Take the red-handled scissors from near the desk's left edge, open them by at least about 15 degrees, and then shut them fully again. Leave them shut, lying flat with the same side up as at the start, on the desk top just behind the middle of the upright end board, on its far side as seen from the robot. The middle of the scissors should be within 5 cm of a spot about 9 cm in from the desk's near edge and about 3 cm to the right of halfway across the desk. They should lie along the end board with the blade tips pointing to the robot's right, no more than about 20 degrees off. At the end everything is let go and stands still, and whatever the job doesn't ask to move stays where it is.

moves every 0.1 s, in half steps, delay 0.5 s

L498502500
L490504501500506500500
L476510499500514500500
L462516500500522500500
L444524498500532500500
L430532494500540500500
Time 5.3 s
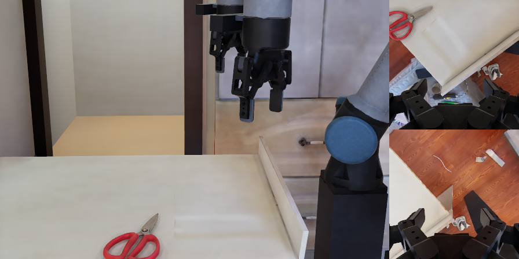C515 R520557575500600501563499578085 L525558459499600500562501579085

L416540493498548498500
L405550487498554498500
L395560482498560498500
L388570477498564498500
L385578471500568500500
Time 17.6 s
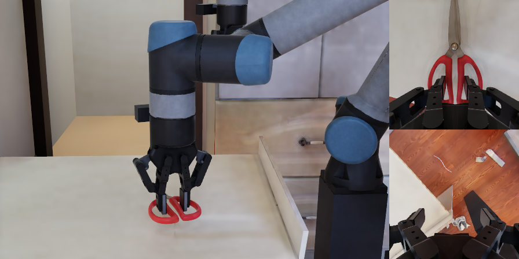C515 R520557575500600501563499578085 L490597459500600500595500532028

L564516556500520500490
L535510528500510500490
L517506512
L508506505
L504504500
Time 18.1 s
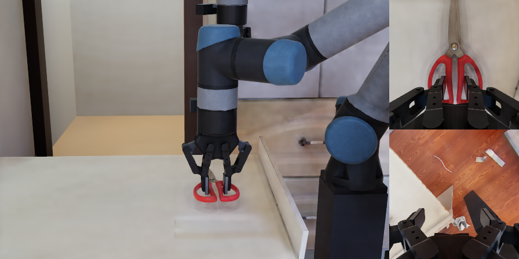C515 R520557575500600501563499578085 L510600487500600500600500507028

hold
hold
hold
L498506500
L498510500
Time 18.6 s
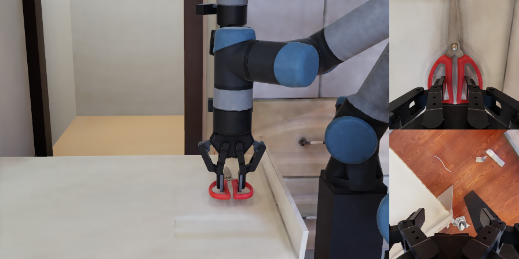C515 R520557575500600501563499578085 L516602493500600500600500500028

L498512500
L500514500
L500512500500500500514
L500510498500500500510
L500506498500500500510
L500502500498500498510
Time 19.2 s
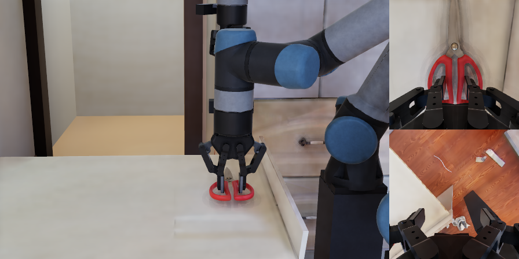C515 R520557575500600501563499578085 L516602493500600500600500500028

L500498500498500498507
L500494500
L498476500
L498458500
L498428500500500500522
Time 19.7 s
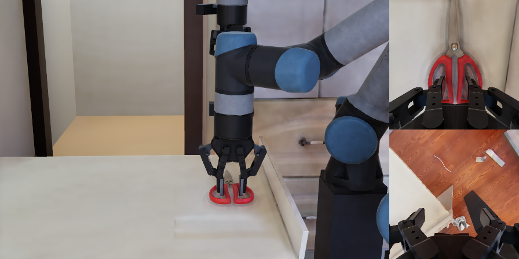C515 R520557575500600501563499578085 L516604493499600500600501500035

L498402500500500500522
L498390500500500500540
L498386500500500500540
L498412500500500500535
L498440500500500500525
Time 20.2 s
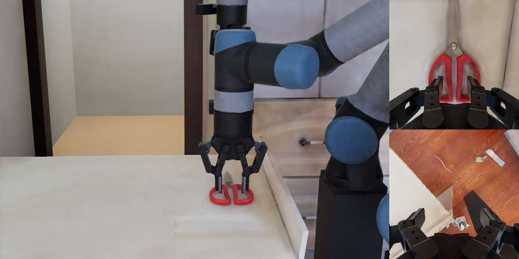C515 R520557575500600501563499578085 L516602492500600500600500500038

L498464500500500500513
L498480500500500500507
L498490500
hold
hold
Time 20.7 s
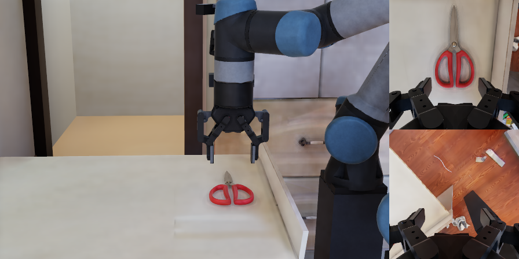C515 R520557575500600501563499578085 L516588492500600500600500500075

L500506500
L500506500
L500506500
L500506500
L502506500
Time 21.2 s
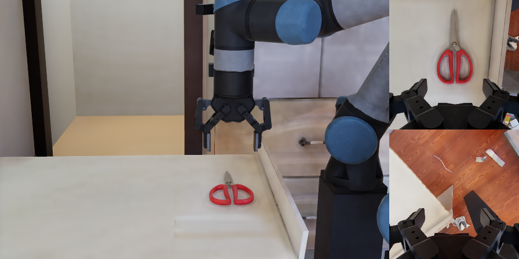C515 R520557575500600501563499578085 L516583492500600500600500500085

L502504500
hold
hold
hold
hold
hold
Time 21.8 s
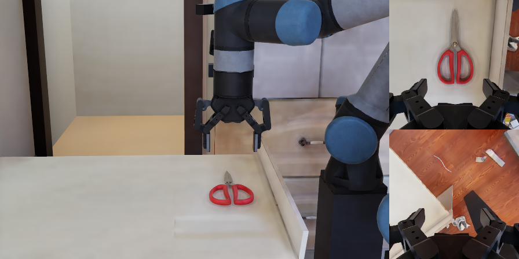C515 R520557575500600501563499578085 L516584493500600500600500500085

hold
hold
hold
hold
hold
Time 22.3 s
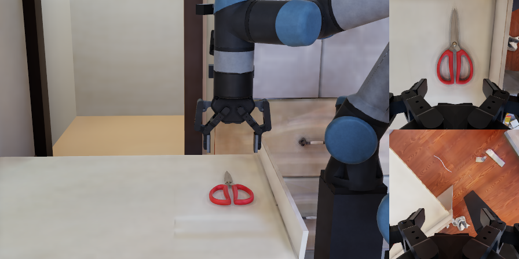C515 R520557575500600501563499578085 L516584493500600500600500500085

hold
hold
hold
hold
hold
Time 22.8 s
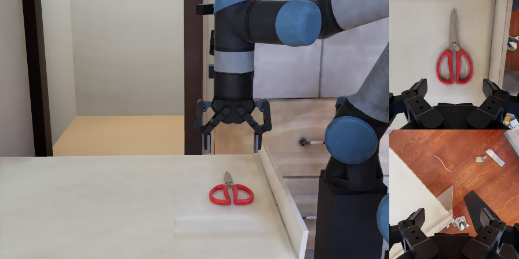C515 R520557575500600501563499578085 L516584493500600499600500500085

done
